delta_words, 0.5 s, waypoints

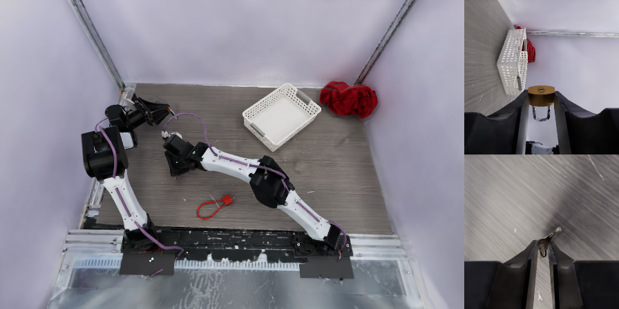R -225 898 405, -57 78 26, 76 37 54, 14. L -257 777 627, 73 1 68, -1 -100 3, 30. Camera 933, 1 88 48, 100 -1 0

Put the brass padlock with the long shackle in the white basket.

R right 1 down 2 away 1 tipaway 0 open 20 L right 0 close 30
